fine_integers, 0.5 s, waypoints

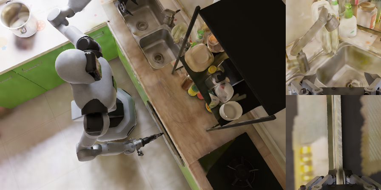R 389 -294 250, 95 25 -19, -19 -5 -98, 13. L 300 561 643, 71 -42 -56, -51 -86 -1, 90. Camera 222 -351 1873, 3 23 -97, 99 -14 0
38865,-29356,25026,-14770,11416,-9384,1265,30011,56119,64328,24912,-6824,13210,8980

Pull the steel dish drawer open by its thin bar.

31397,-32036,25027,-14785,11423,-9348,0,30011,56119,64328,24912,-6824,13210,8980
